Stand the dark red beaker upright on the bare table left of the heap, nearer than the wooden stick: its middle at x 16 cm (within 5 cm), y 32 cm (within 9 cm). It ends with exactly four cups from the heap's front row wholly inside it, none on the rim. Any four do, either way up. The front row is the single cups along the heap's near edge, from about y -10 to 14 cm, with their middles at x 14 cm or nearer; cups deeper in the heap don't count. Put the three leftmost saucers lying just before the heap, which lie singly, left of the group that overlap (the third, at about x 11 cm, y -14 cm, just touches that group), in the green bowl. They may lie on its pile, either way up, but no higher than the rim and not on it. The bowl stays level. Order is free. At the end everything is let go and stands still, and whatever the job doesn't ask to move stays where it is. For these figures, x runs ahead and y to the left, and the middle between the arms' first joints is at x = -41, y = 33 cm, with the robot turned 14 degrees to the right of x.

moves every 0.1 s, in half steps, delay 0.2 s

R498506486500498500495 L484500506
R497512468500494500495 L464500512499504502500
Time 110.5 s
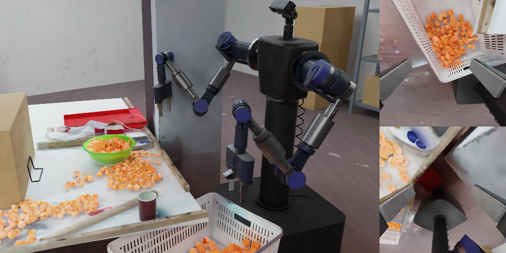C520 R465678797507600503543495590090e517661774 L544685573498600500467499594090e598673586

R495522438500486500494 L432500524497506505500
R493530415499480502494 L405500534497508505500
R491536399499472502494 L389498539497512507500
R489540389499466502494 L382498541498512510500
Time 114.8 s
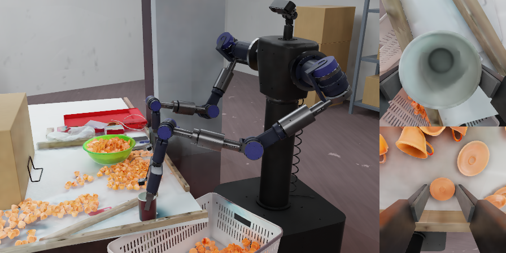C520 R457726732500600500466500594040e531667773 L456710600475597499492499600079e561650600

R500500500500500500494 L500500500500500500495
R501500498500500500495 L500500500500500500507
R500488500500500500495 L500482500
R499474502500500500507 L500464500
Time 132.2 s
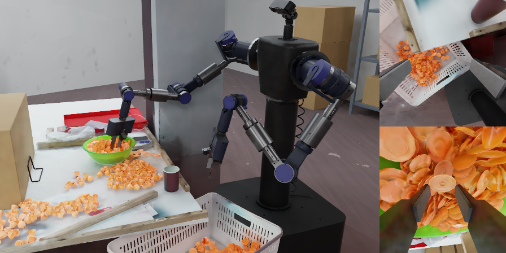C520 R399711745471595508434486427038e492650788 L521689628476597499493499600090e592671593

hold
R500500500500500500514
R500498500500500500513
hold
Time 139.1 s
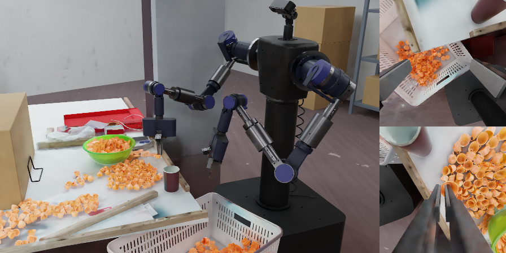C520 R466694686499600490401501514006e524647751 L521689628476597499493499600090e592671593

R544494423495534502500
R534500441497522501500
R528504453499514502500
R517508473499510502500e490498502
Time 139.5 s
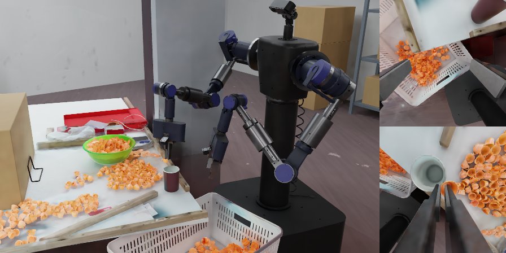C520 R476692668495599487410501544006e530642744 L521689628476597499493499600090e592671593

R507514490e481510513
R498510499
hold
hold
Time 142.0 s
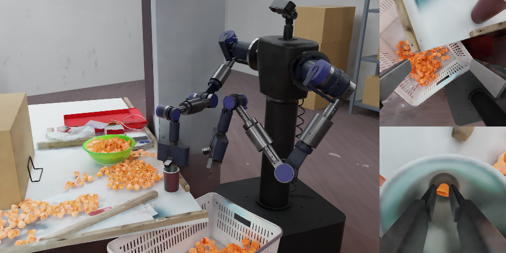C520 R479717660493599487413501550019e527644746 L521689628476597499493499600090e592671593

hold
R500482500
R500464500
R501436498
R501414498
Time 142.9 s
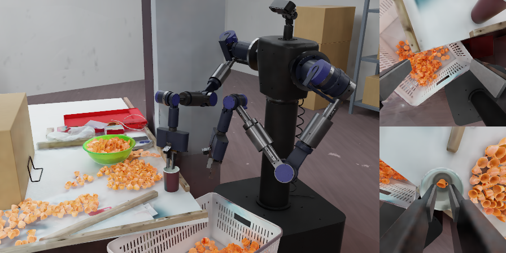C520 R479698661494599487414501550019e525641745 L521689628476597499493499600090e592671593

R460502583505454498500
R457516599508434497500
R453526602510428498500
R457530599511424501500
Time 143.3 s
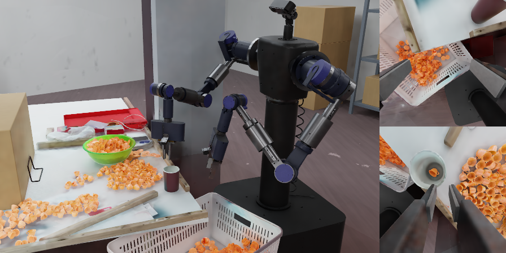C520 R473693673498599488403501523019e518645752 L521689628476597499493499600090e592671593

R452532604510428502500
R452536605510430502500
R458550586507446503500
R469560567505464503500
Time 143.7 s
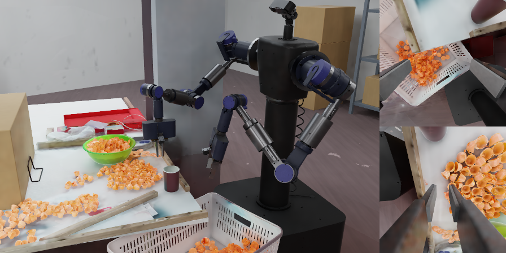C520 R463700695502600495406500466019e509650765 L521689628476597499493499600090e592671593

R483562543504474502500
R492558518502480501500
R497540507502488501500
R501524503e512508497
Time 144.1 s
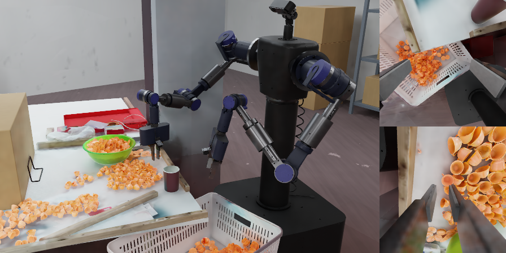C520 R457711707500600499419500441019e506656776 L521689628476597499493499600090e592671593

R502512501e511506496
R500504500
hold
hold
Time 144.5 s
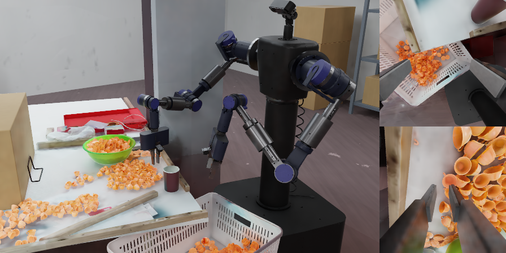C520 R457716708500600500421500439019e507657776 L521689628476597499493499600090e592671593

hold
R503510497
R506520492
R505526494
R504528495
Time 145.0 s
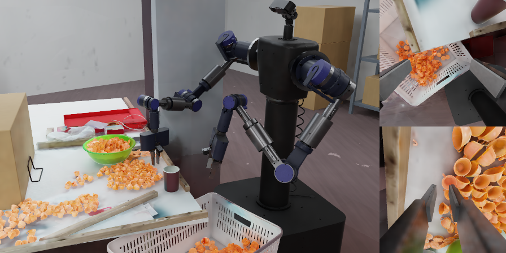C520 R457717707500600500421500439019e507657776 L521689628476597499493499600090e592671593

R503520499
R502514501
R500508500
hold
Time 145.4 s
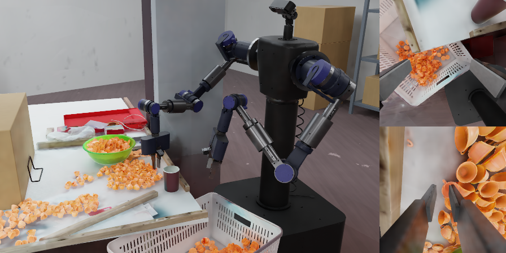C520 R458722706500600500421500438019e508658776 L521689628476597499493499600090e592671593

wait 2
R500502500500498500495
R501504503500498500495
R501502503500500500494
R502502501500500500494
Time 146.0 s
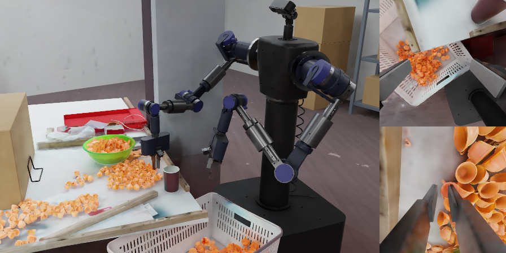C520 R458722706500600499421499438015e509658776 L521689628476597499493499600090e592671593

R502502501500500500495
R502502501500500500495
R501502503501500498495
R501502503501500498495
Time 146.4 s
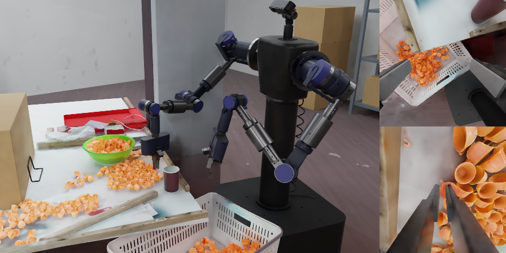C520 R458722706499600499422499438008e509658776 L521689628476597499493499600090e592671593

R502502501500500500495
R502502501500500500495
R502502501500500500507
hold
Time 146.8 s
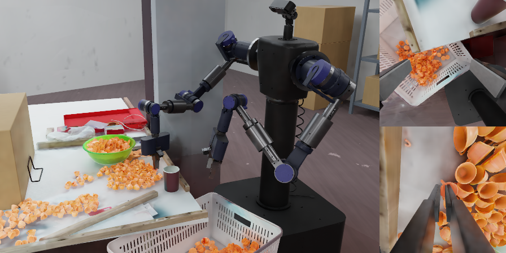C520 R458722706499600499421499438007e509658776 L521689628476597499493499600090e592671593

R502484501
R501466503500502500500
R503436497500508500500
R506410492500512500500
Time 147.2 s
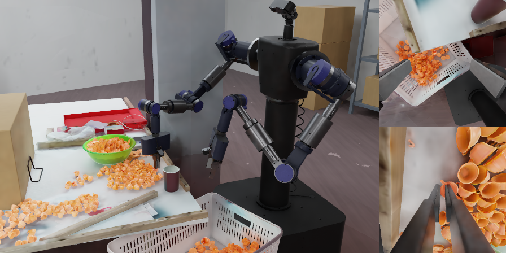C520 R459721707500600500422500438006e509658776 L521689628476597499493499600090e592671593

R518414460496524498500
R532430435495538496500
R540440417493558497500
R545446406490574498500
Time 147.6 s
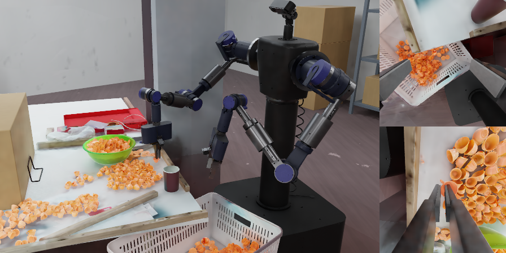C520 R461705702501600498413500451006e508654770 L521689628476597499493499600090e592671593

R546456405490578498500e552474429
R544462408489578499500
R545476411491568500500
R546488415493556501500
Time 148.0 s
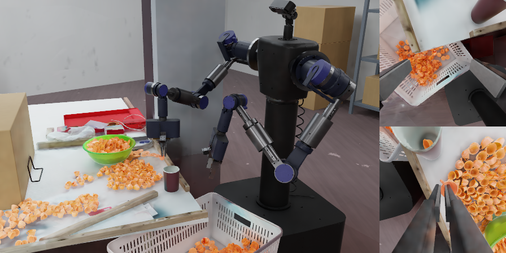C520 R470694682500600491400500506006e516648756 L521689628476597499493499600090e592671593

R536496431495542502500
R530502445495528502500
R517510468497516501500e501496494
R508516488500508500500e489502506
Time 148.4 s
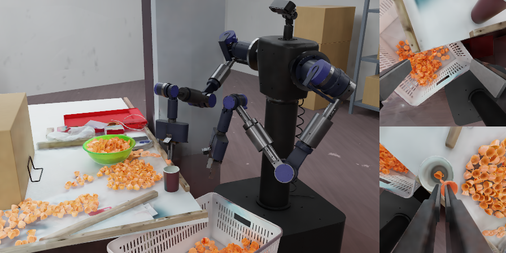C520 R479692666494599487410501545006e525643747 L521689628476597499493499600090e592671593

R500510496
hold
hold
hold
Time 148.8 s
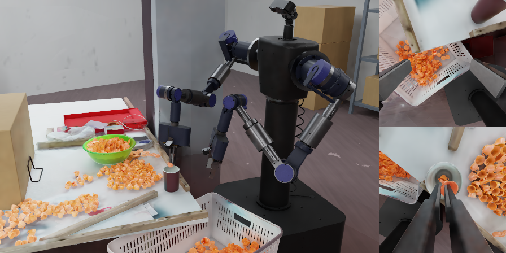C520 R481694663493599487413501550005e525643746 L521689628476597499493499600090e592671593

hold
R496516498
R495534496
R494554493
R495570491
R496562494
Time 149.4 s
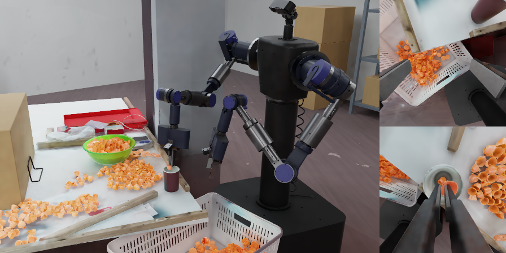C520 R479699662493599487413501550005e525643746 L521689628476597499493499600090e592671593

R496548494e490504508
R497532497e488504508
R498522499
R498510499
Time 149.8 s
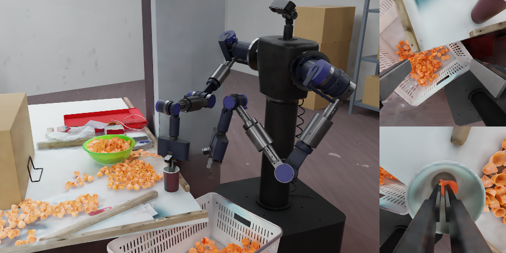C520 R479711660494599487413501550005e524644747 L521689628476597499493499600090e592671593

hold
hold
hold
R500500500500500500514
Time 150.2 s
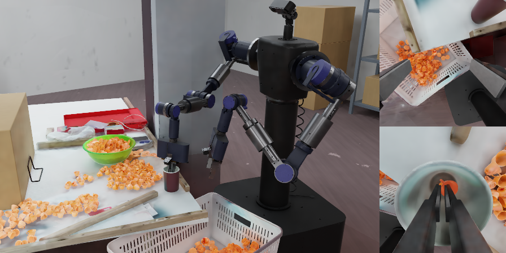C520 R479713660493599487413501550005e524644748 L521689628476597499493499600090e592671593

R500500500500500500514
hold
hold
hold
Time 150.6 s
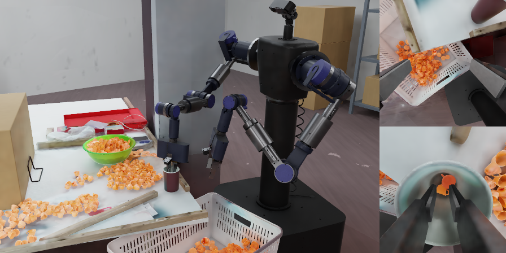C520 R479713660493599487413501550019e524644748 L521689628476597499493499600090e592671593

hold
R500480500
R500462500
R498434499
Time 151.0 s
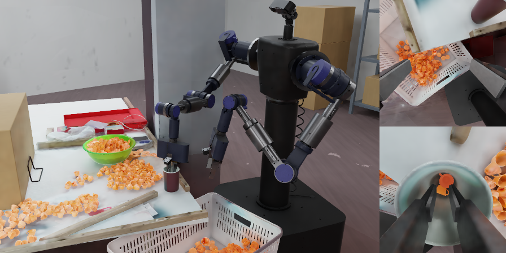C520 R479713660494599487413501550019e524644747 L521689628476597499493499600090e592671593

R500414500
R493426510500496500500
R488446521500494500500
R473474549503468499500
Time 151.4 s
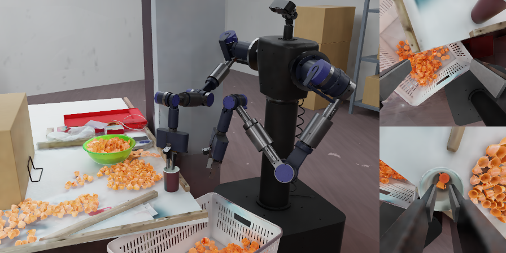C520 R478699661493599487413501550019e522642747 L521689628476597499493499600090e592671593

R459498576505444498500
R454516585510432498500
R457526584512422499500
R453530584510422502500
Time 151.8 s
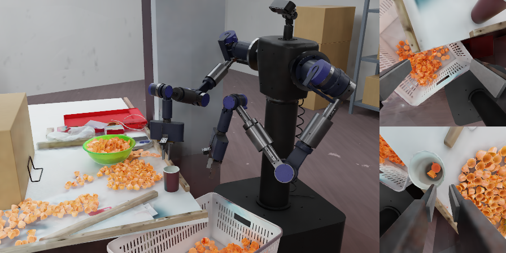C520 R472693672498599488402500520019e515643752 L521689628476597499493499600090e592671593

R453534582510422502500
R459550574508436502500
R465564567505450503500
R479568545505464503500
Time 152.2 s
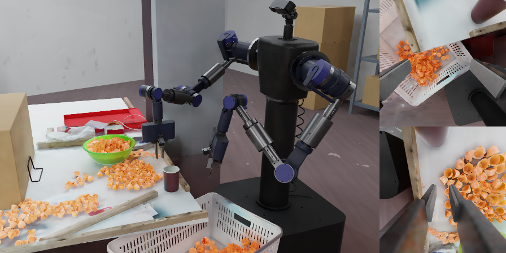C520 R463700689501600496408500461019e506646763 L521689628476597499493499600090e592671593

R490564522504478502500
R497544507502486501500
R498528504502494501500e514508498
R500514500e513506495
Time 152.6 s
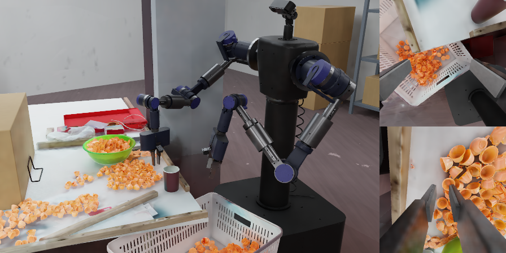C520 R459714698500600499420500440019e505651770 L521689628476597499493499600090e592671593

hold
hold
hold
hold
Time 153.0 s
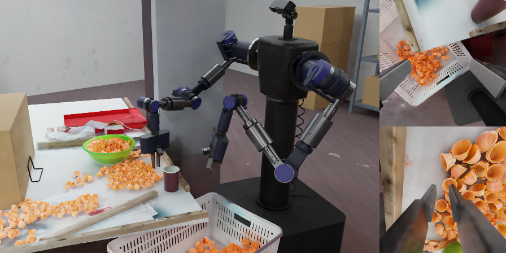C520 R458716698500600500421500438019e506652769 L521689628476597499493499600090e592671593

R500516500
R502532501
R502532501
R502526501
R500514500
R500504500
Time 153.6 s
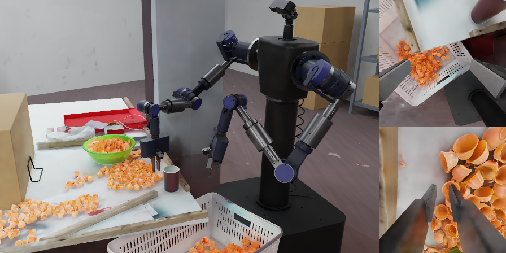C520 R458722698500600500421500438019e507653770 L521689628476597499493499600090e592671593

hold
hold
R501502503500500500495
R501502503500500500495
R500502500500500500494
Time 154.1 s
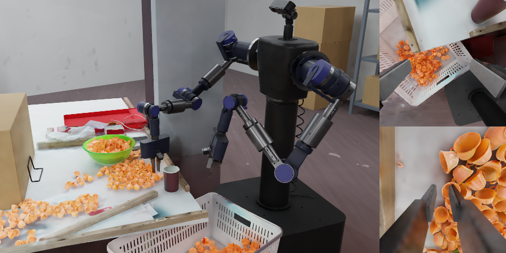C520 R458722698500600500421500438018e507653770 L521689628476597499493499600090e592671593

R500500500500498500494
R501500503500498500495
R501502503500500500495
R502502501500500500495
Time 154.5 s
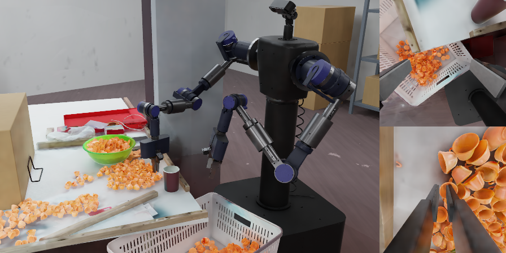C520 R458722698499600499422499438009e507653770 L521689628476597499493499600090e592671593

R502500501500500500495
R500502500500500500495
R500502500500500500495
R502500501500500500495
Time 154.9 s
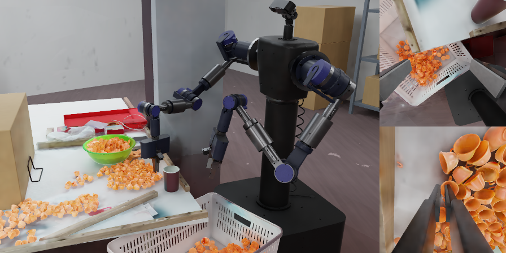C520 R458722698499600499422499438006e507653770 L521689628476597499493499600090e592671593

R501484503500502500507
R501466503
R503436497498506499500
R506412492499510497500
R518410466496528498500
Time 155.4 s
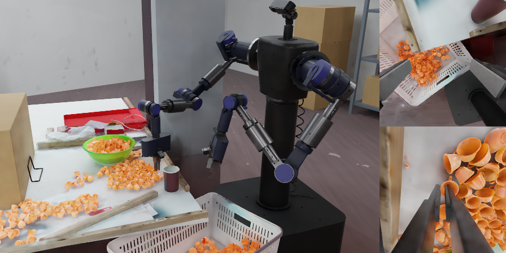C520 R460718698500600500421500439006e507653769 L521689628476597499493499600090e592671593

R530418444495544497500
R540434432493560497500e536476442
R540446428490574498500e546480442
R545458426490574498500
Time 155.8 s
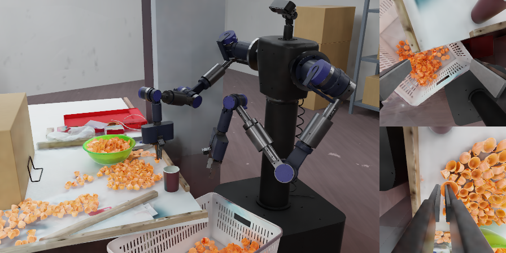C520 R463700690501600497407500463006e508648763 L521689628476597499493499600090e592671593

R545468426489572499500
R542480429490564502500
R539490434493556501500
R534498445495540502500
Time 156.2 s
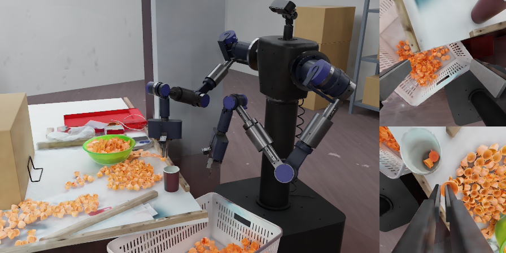C520 R472692675498599489402500520006e517644752 L521689628476597499493499600090e592671593

R530504454497528503500
R517510473497518501500
R508514488498510499500e493504506
R502510496e487504509
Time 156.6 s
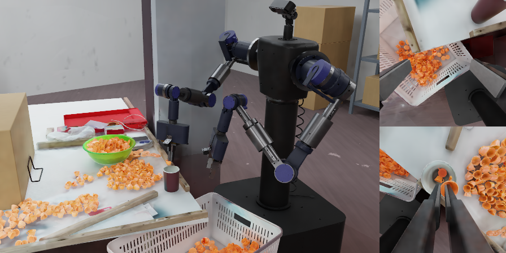C520 R479693664494599487412501547006e525642746 L521689628476597499493499600090e592671593

hold
hold
hold
hold
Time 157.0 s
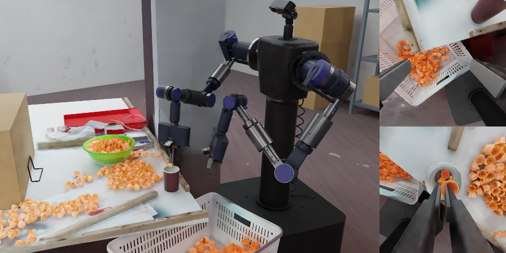C520 R480694663494599487414501550006e524643747 L521689628476597499493499600090e592671593

R497514497
R498528495
R496546494
R494560493
R498552495
R500542496
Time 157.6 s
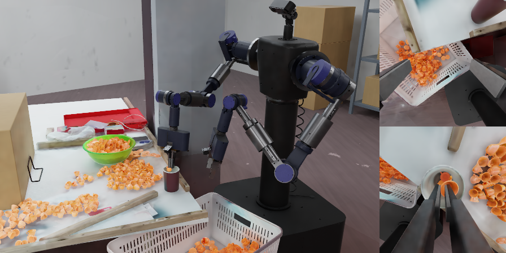C520 R479701661493599486414501550006e524643747 L521689628476597499493499600090e592671593

R497528497e488504508
R498518499e488502508
R497510501
hold
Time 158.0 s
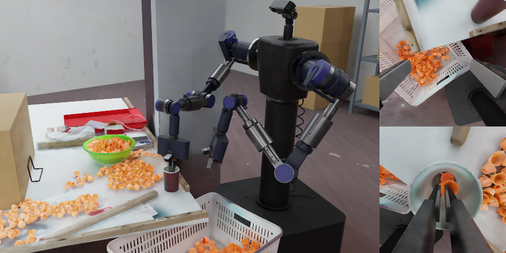C520 R479710660494599487413501550006e524644748 L521689628476597499493499600090e592671593

hold
hold
R500498500500500500514
R500498500500500500513
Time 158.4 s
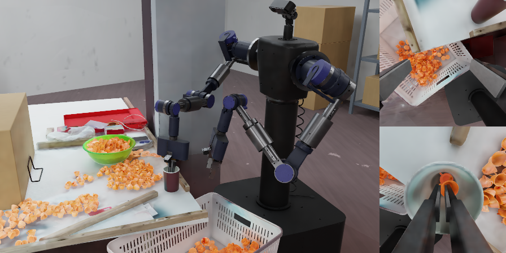C520 R479710660494599487413501550006e523644748 L521689628476597499493499600090e592671593

hold
hold
hold
hold
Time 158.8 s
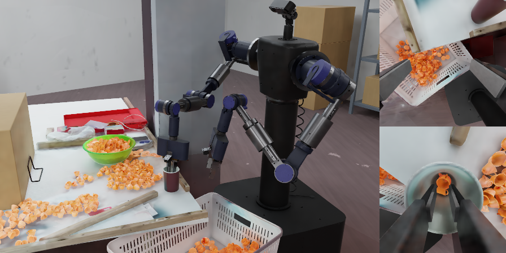C520 R479710660494599487413501550019e523644748 L521689628476597499493499600090e592671593

R500482500500500500511
R500466500500500500511
R500442500
R500424500
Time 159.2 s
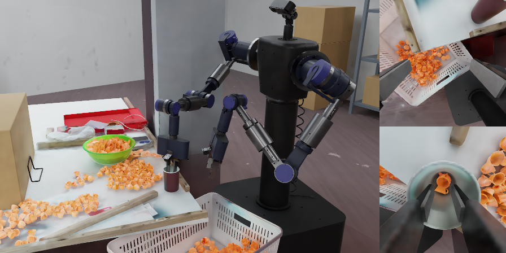C520 R479708661494599487413501550028e523643748 L521689628476597499493499600090e592671593

R492436512
R486454526
R471482557505504498500
R462508584511506496500
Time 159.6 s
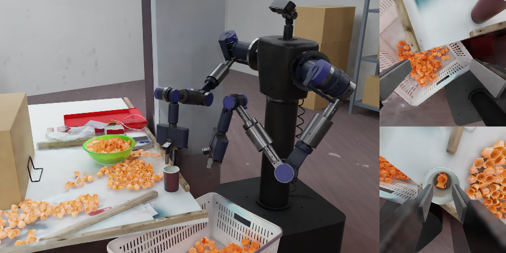C520 R478694662493599487414501550030e521642748 L521689628476597499493499600090e592671593

R455532594512508492500
R456552596513510491500e466524546
R465566576511508494500
R475574555508504497500
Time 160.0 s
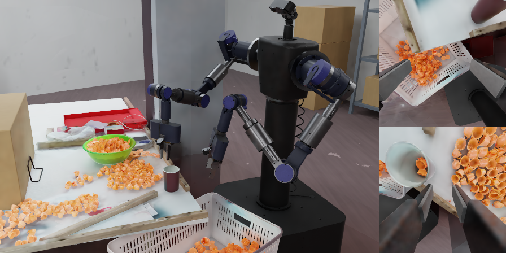C520 R469697679497600494416501555030e516646754 L521689628476597499493499600090e592671593

R488568532503502497500
R495560515
R497540505
R501526503501502498500
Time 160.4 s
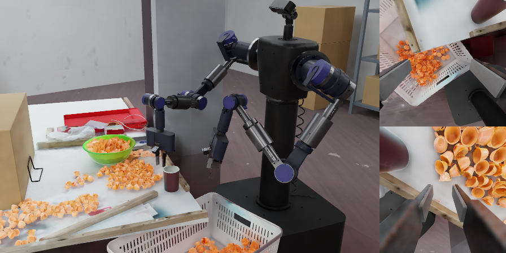C520 R465711690499600499418500557030e513650760 L521689628476597499493499600090e592671593

R500512500
hold
hold
hold
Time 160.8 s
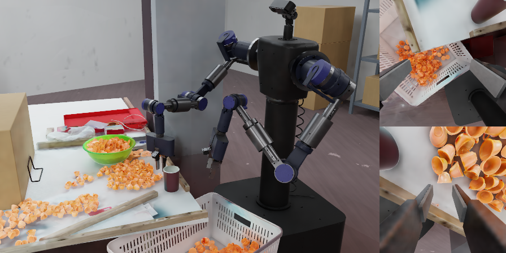C520 R465717690500600500418501558030e514651761 L521689628476597499493499600090e592671593

hold
R499512502500496500511
R496526505500492500511
R498532504
R499534502
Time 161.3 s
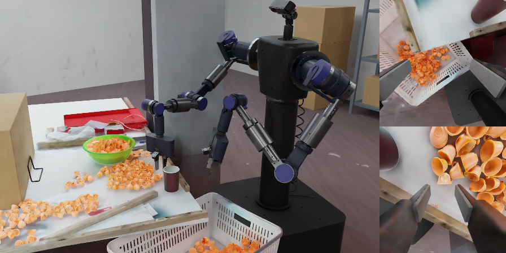C520 R465718690500600499417501556039e514651761 L521689628476597499493499600090e592671593

R500526500
R500520500
R500510500
hold
